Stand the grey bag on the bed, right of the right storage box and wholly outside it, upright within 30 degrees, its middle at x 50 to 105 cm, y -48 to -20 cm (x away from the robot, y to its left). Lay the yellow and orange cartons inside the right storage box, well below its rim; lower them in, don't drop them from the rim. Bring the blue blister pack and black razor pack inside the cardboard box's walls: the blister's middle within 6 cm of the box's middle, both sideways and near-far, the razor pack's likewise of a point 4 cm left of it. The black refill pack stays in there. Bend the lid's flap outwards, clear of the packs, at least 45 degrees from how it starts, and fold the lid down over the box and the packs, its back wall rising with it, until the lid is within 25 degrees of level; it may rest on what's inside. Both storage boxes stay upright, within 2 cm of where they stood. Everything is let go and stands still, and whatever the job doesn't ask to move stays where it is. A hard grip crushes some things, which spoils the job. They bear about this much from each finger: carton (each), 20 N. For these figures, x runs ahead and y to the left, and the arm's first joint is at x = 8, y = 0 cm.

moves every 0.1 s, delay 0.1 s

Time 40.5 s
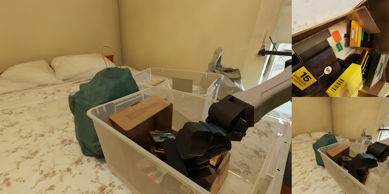C525 R533607347463584539472449581069

R495504505
R495504507
R494505509
R496503509
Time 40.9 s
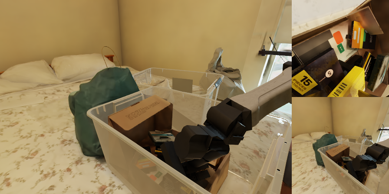C525 R532609347462584539471449581069

R497501508
R498500506
R498499505
R498499505
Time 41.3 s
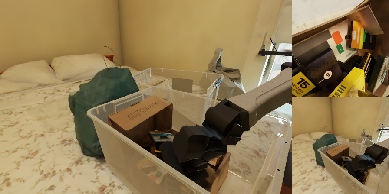C525 R531609348462584540471449581069

R498499504
R498500504
R498499502
hold
hold
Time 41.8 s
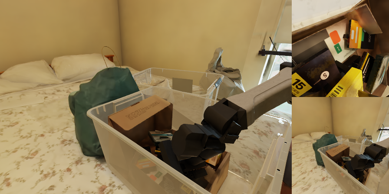C525 R531609349463584540472449581069

R499500498
R499499498
hold
hold
hold
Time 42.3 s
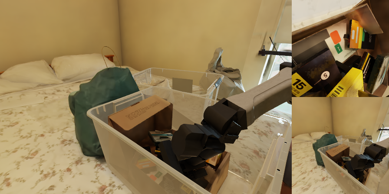C525 R531609349463584539472449581069

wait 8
R498498501500500500495
R498497503500500500495
R498497504500500500492
R499497506500500499492
R499496508500500499492
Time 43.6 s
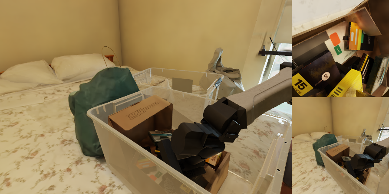C525 R530608349462584539472449582057

R499496509500501499492
R499495510501501499495
R499494511501501500492
R499493512501501500492
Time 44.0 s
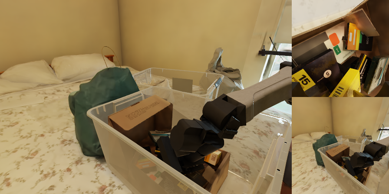C525 R530607349462584538471450582047

R499490512501501500492
R499487512501501500492
R499485512501501500492
R500483511501501500492
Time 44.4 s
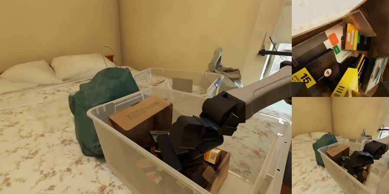C525 R529605350462585538471451582039

R500482510501501500492
R500480508501501500492
R500478505501501501492
R498473502501500501492
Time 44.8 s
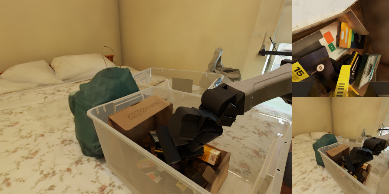C525 R529599352464585538471450582026

R499471502501500501492
R498468502501500502492
R498467502501500503495
R498478502501500503495
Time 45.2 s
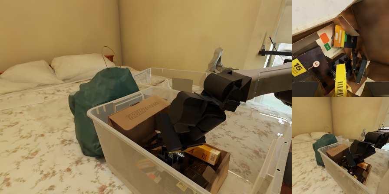C525 R529589352463585538472450582021

R499490502501500502506
R501498502
R502499503
R501499503
R502499503
R502499502
R502499502
R502499502
R501499502
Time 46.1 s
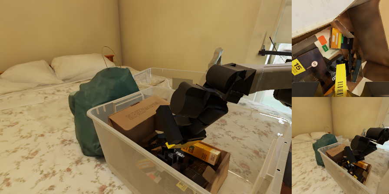C525 R528586352461584538472450582021

R501499502
hold
hold
hold
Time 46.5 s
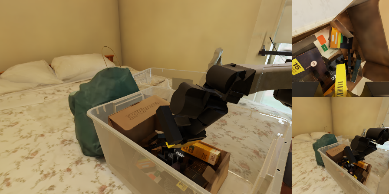C525 R528586352461584539472449582021

R506476501499503507500
R511454501498505513500
R514430501496508520500
R513411501495509527500
R514411505494510529500
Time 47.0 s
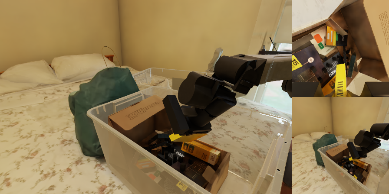C525 R532576354456580540480448583021

R518421508495510527500
R520441516496509518500
R520456524498509511500
R518471530499508505500
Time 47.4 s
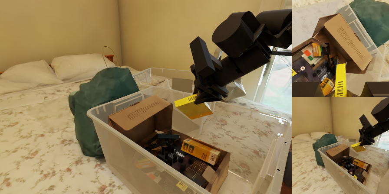C525 R536551357439568541501448586021

R518478537500508501500
R517482539500506499500
R516482538500505500500
R515479537499503501500
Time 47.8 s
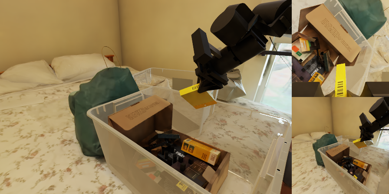C525 R542548369446569548507447584021

R517479536499502501500
R517481536499501500500
R516485535499501499500
R516488534499501497500
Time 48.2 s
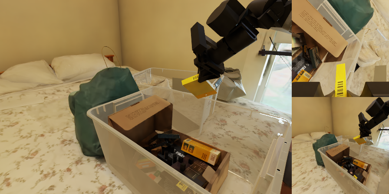C525 R546544383450569552511446583021

R515489534499500498500
R513486534499500500500
R512484534499500500500
R512484534500500501500
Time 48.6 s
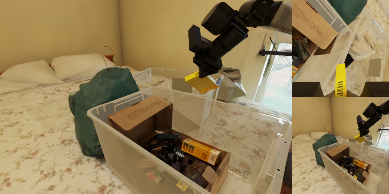C525 R551545395457572554511444582021

R510484535500500501500
R509488535500500501500
R508489536500501502500
R506494536500501502500
